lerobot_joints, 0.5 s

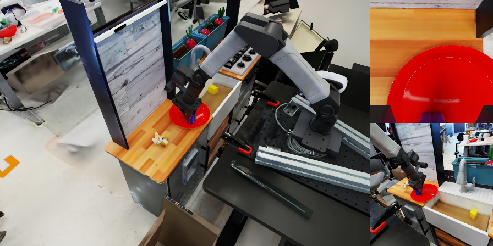R joints 8 144 87 -12 3 7, 461 62 137, 36 0 -93, 0 -100 0, 32. Camera 90 680 880, 37 -57 -74, -84 -54 0
{"j1.pos": 8.0, "j2.pos": 143.7, "j3.pos": 86.9, "j4.pos": -12.1, "j5.pos": 2.7, "j6.pos": 7.5, "grip.pos": 44}

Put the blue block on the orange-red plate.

{"j1.pos": 8.2, "j2.pos": 144.7, "j3.pos": 87.2, "j4.pos": -9.0, "j5.pos": 3.1, "j6.pos": 7.5, "grip.pos": 30}
